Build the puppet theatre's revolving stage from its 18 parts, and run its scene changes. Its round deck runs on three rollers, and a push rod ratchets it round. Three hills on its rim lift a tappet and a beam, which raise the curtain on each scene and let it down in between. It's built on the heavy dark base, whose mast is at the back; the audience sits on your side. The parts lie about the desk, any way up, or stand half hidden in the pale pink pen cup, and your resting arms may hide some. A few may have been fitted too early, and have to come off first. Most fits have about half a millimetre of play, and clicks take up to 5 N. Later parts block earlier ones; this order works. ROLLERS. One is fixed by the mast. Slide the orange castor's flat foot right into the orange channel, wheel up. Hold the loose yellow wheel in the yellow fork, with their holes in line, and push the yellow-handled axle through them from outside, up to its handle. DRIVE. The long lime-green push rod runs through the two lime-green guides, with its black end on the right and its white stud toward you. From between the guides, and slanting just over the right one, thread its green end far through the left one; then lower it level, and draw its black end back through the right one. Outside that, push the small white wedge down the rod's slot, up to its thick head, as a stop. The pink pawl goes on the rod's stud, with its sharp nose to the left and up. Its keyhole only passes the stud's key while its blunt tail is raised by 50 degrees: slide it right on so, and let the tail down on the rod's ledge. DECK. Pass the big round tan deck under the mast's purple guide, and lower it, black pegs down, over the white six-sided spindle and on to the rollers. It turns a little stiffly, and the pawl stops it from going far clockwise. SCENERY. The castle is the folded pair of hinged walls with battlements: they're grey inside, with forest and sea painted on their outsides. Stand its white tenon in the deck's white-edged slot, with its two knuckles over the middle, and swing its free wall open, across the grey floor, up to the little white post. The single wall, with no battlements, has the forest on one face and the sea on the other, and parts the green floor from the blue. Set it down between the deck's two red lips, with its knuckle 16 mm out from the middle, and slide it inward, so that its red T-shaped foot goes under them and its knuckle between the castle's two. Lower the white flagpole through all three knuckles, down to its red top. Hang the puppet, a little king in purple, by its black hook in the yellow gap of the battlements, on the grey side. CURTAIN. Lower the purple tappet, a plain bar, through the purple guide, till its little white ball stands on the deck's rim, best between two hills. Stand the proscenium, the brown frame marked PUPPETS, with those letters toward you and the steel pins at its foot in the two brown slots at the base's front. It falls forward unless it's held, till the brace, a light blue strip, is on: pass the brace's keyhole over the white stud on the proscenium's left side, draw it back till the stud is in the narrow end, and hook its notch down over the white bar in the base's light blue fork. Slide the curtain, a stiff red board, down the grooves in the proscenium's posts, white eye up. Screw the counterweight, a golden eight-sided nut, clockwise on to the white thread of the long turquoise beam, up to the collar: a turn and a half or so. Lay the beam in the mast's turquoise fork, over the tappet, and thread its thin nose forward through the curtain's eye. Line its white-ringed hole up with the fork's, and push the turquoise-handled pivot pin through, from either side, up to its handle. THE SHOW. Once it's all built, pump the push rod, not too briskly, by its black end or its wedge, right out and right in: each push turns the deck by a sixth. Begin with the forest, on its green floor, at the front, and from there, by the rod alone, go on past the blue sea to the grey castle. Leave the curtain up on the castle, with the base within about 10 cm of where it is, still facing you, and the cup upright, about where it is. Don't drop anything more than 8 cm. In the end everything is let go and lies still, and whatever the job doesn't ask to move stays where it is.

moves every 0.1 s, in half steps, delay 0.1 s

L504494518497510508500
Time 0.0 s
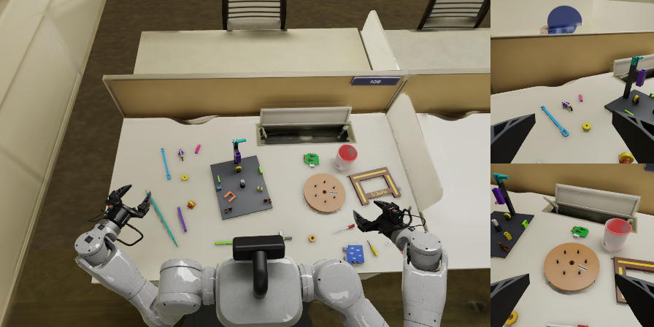C560 R611757353466556575591500542089e608727230 L405757370533527590594499466090e433779269

L507488535496518517500
L518482563491534531500
L526484582486546542500e353410534
L538496585485554552485e347382541
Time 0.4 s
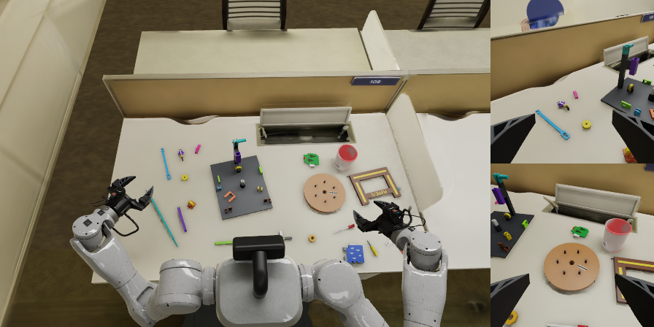C560 R611757353466556575591500542089e608727230 L409755381546539580583514446090e418770275

L545518574481556556485
L552536559481558556477
L555542547483558556485e427370577
L557558529483558556479e455392577
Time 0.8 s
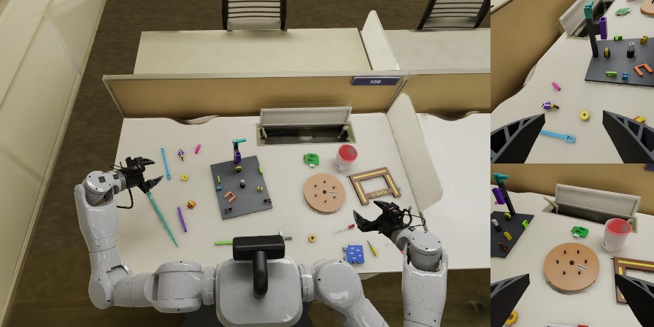C560 R611757353466556575591500542089e608727230 L421763394553568551543530415064e398749288

L553570513483558558485
L558578496483558556482
L569578487487558552488
L567586465487558550494e509476551
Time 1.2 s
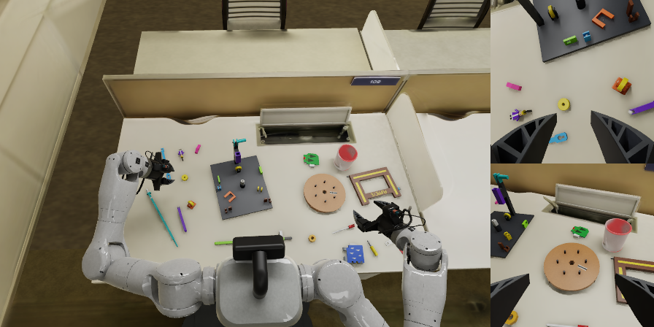C560 R611757353466556575591500542089e608727230 L432781392535592521492525404041e396739302

L559592448485558550500e504468542
L539582442488548545500
L531568443490540537500
L522550454490530525500
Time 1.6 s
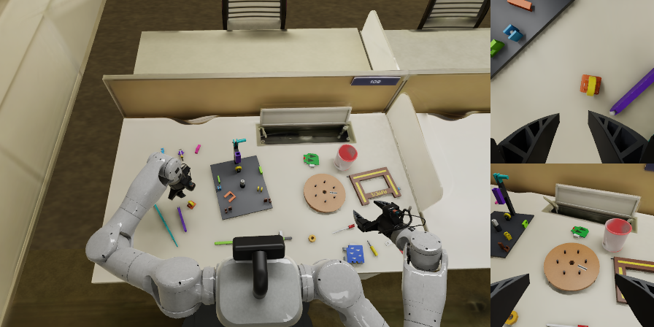C560 R611757353466556575591500542089e608727230 L441799381507600503453507412040e398735309

L515534466494520517500
L507514485499510508500
L504504496
hold
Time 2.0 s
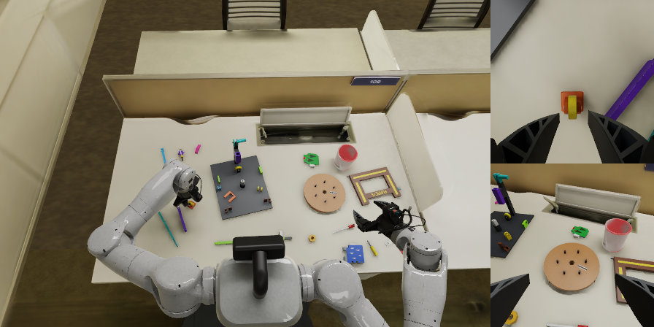C560 R611757353466556575591500542089e608727230 L443804376500600500445501417040e399735311

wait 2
L498516502500500502494
L498534502500498502494
L500542498500498500493
L500542496e498490504
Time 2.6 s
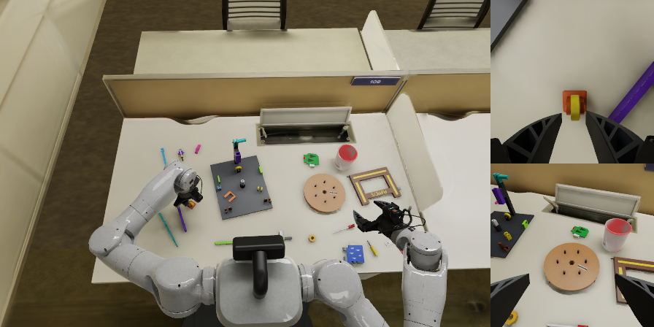C560 R611757353466556575591500542089e608727230 L443808377500600502445501416034e399735312

L500532496e499484508
L494520501
L496508502
L500504498
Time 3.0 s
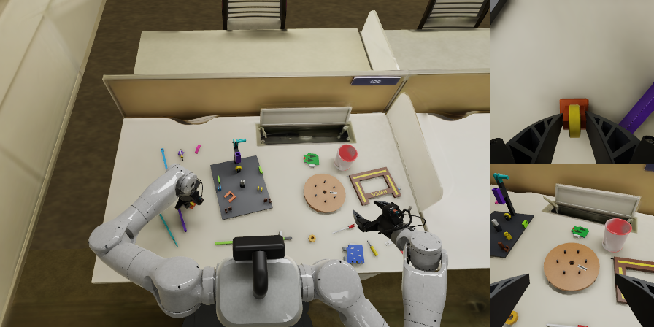C560 R611757353466556575591500542089e608727230 L443813377500600501445501416032e399734312

L500502498500500500468
L500502498500500500468
L500502498500500500478
L500502498498500500478
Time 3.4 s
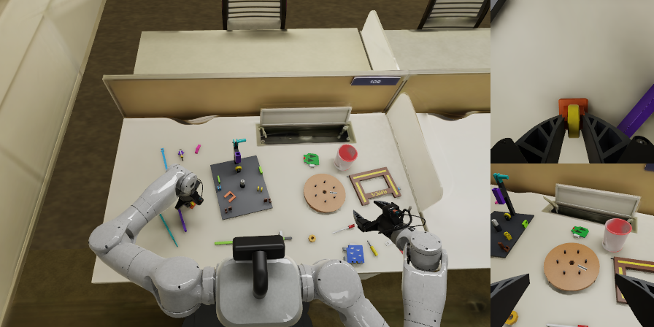C560 R611757353466556575591500542089e608727230 L443813377500600501445501416022e399734312

L500502498498500500478
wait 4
L500482498
L500462498
L535438507502508500490
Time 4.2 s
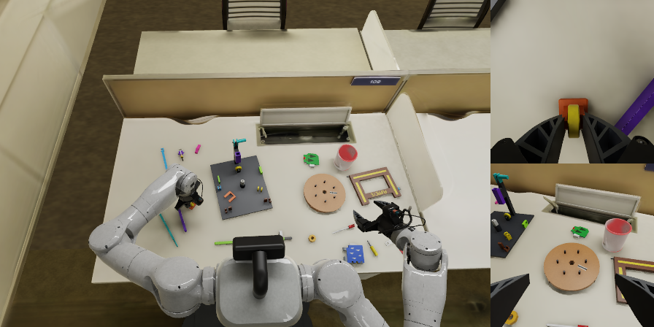C560 R611757353466556575591500542089e608727230 L443811376499600500445499416022e400733314

L567426510502514500490
L610446512504520498490e534482563
L630472512504520498490e550482578
L623502508502520500490
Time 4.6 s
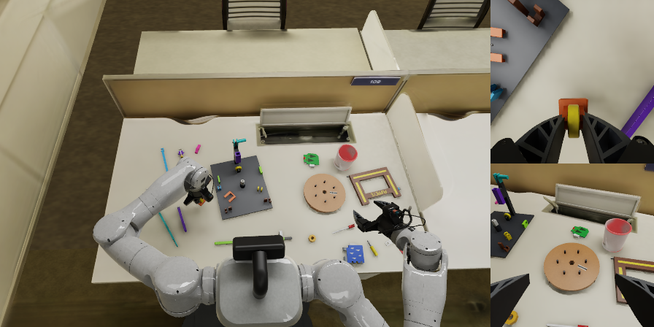C560 R611757353466556575591500542089e608727230 L462802376500600500437500423022e405732321

L605520510502518500490
L571532505500514500490
L544532502498510500490e529492529
L518520500e512484517
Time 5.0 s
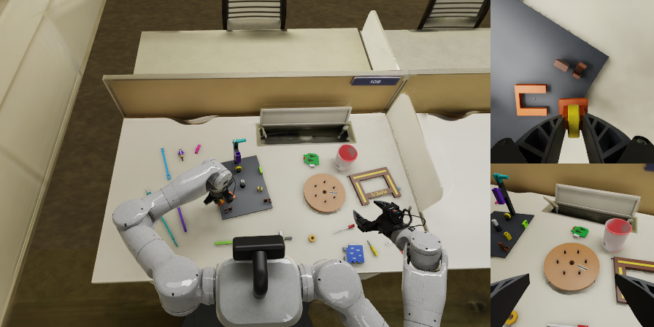C560 R611757353466556575591500542089e608727230 L477808377500600499429500429022e413733331

L503500506
L501494506
L502496502
L502496502
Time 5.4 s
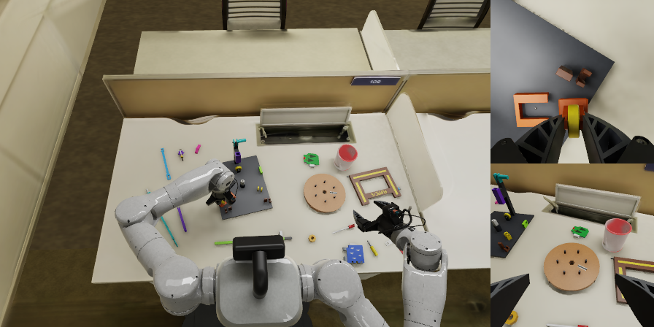C560 R611757353466556575591500542089e608727230 L478808378499600500429499430022e415731332

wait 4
L505508506
L509516509502500498490
L509518509
L507514507e510476515
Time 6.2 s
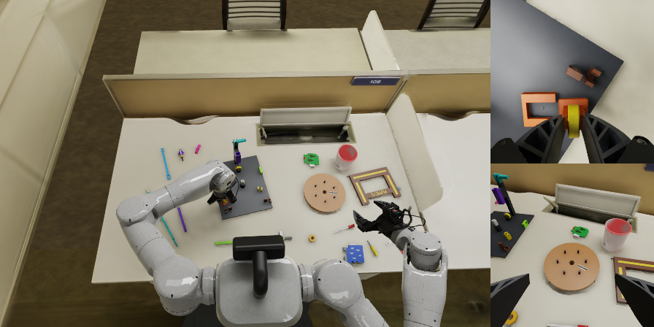C560 R611757353466556575591500542089e608727230 L479809379501600501429501430022e416731333

L507508507e510466519
L501498514
L508498517
L512498521
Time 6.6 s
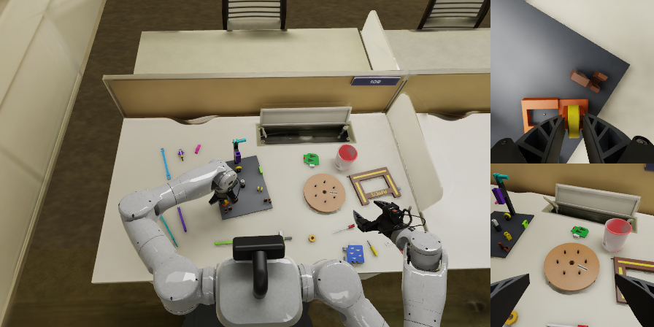C560 R611757353466556575591500542089e608727230 L480811379500600498429499430022e418727336

L517498527e518478518
L523498530506500497490e520472520
L528498536508502497490
L532498539510500495490
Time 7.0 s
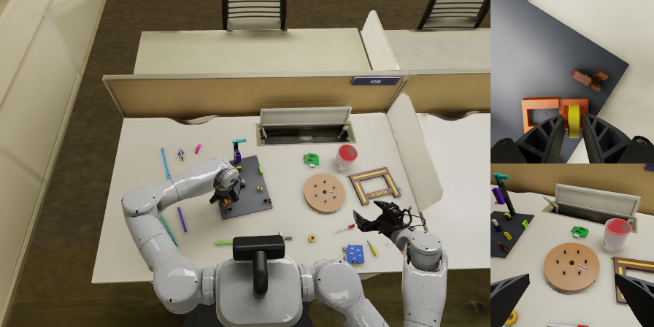C560 R611757353466556575591500542089e608727230 L480810380497600497429496430023e420724338

L500500500500500500490
L500500500
L495500490
L493500495
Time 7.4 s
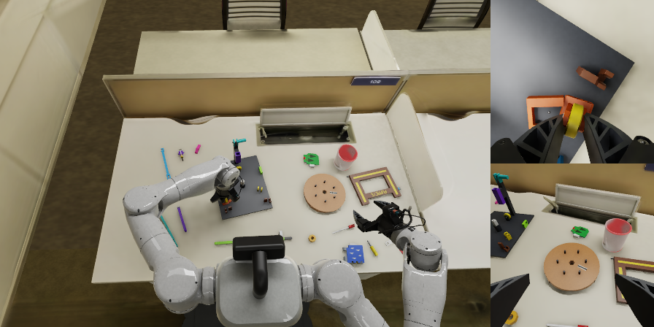C560 R611757353466556575591500542089e608727230 L481810380498600497429496430024e420724338

L494500499
L496500500
hold
L494500499502496498490
L490500497502492498490
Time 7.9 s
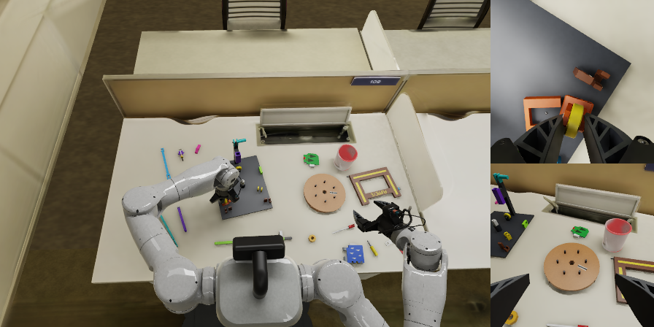C560 R611757353466556575591500542089e608727230 L480810380498600497430497429024e419724338

L492502497502488496490
L498504498503486492490e483486490
L498504498503486492490e481484490
L490500501503486494490
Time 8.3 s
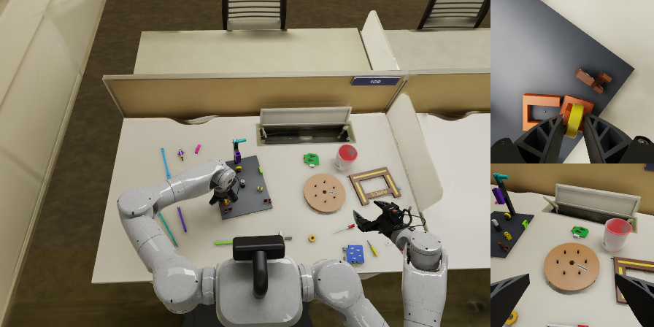C560 R611757353466556575591500542089e608727230 L479811380503600499437501423024e416723335

L494500501503484492490
L496502498503484492490
L496502498503486492490
L496504498501484492490
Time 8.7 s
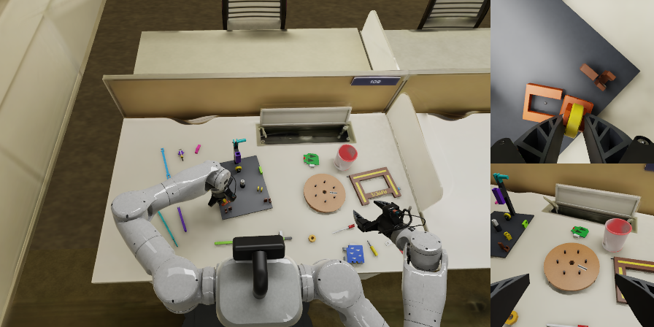C560 R611757353466556575591500542089e608727230 L479810380509600503446507416024e412723333

L496500496501486494490
L493494493501490494490
L493486491502494496490
L489482491
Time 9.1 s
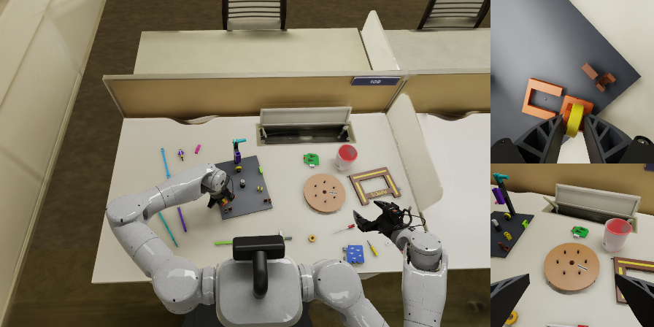C560 R611757353466556575591500542089e608727230 L478809379512599505453510412024e409723330

L493488495
L496494500
hold
hold
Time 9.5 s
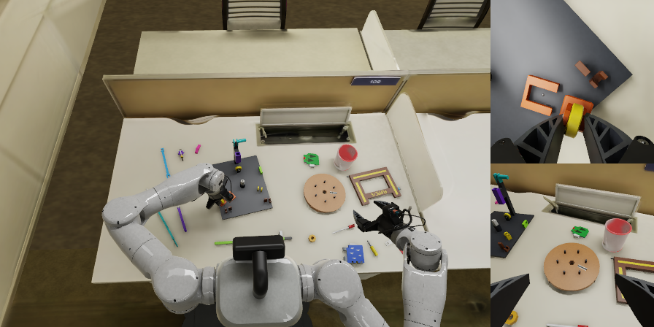C560 R611757353466556575591500542089e608727230 L477808379513599505453511412024e408723329

L504508502498500502490
L509518505500498504490
L511520507
L511518505
L509510505
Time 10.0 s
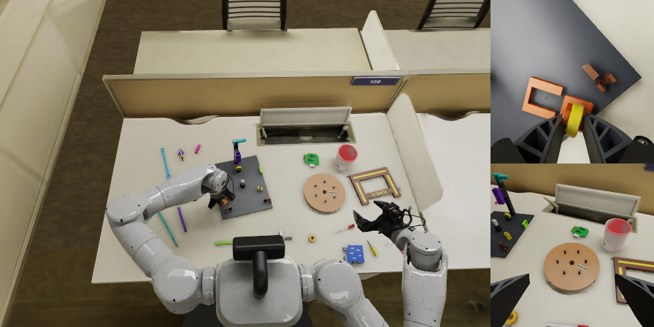C560 R611757353466556575591500542089e608727230 L479810380511599506454510412024e410724331

L509506505
L511504509
L513504511
L515502515
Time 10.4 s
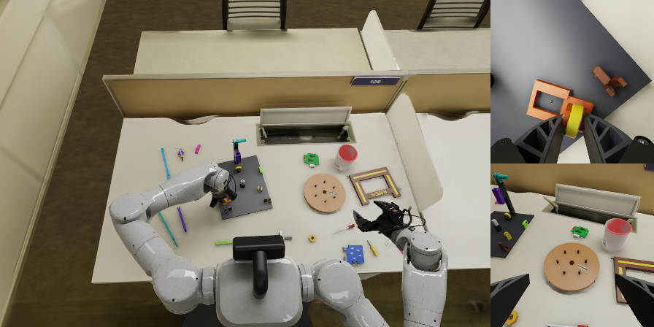C560 R611757353466556575591500542089e608727230 L480811381511599505454509412024e412724332

L516500517
L516500519
L516500517
L516498517
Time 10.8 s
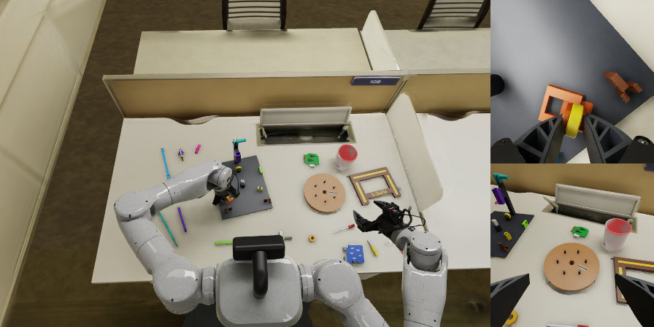C560 R611757353466556575591500542089e608727230 L483811384511599505454509412024e415725335

L513498515
L509500509
L505500506
L502498504
